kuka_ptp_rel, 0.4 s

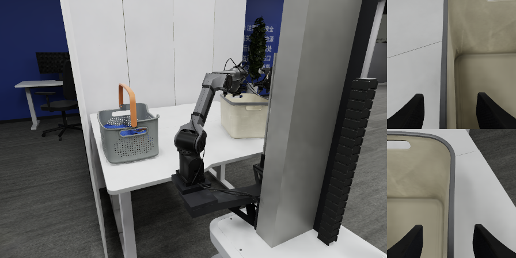R joints -2 83 -59 -36 28 44, 405 -381 251, 70 -27 -67, -35 -94 1, 45. L joints -56 132 -125 39 50 -52, 425 -145 243, 75 -26 -61, -35 -94 -3, 45. Camera -649 612 474, 85 -42 -32, -44 -90 0

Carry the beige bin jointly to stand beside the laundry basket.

R: PTP_REL {A1 -1.24, A2 5.36, A3 -1.87, A4 4.29, A5 0.51, A6 -3.59}
R: GRIP(43.4)
L: PTP_REL {A1 1.34, A2 4.63, A3 -4.48, A4 -4.34, A5 1.52, A6 3.71}
L: GRIP(44.3)
